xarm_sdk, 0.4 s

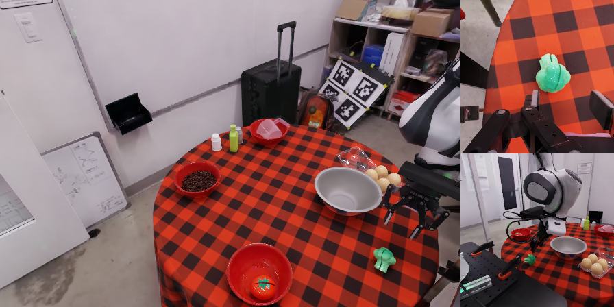R 339 -88 106, 0 47 -88, 100 3 2, 53. Camera 292 495 709, 60 -51 -62, -68 -74 -5
arm.set_servo_cartesian([339.3, -88.0, 105.9, 178.6, -28.0, 92.5])
arm.set_gripper_position(544)

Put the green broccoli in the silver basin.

arm.set_servo_cartesian([337.6, -80.6, 102.2, 179.9, -26.0, 92.6])
arm.set_gripper_position(548)
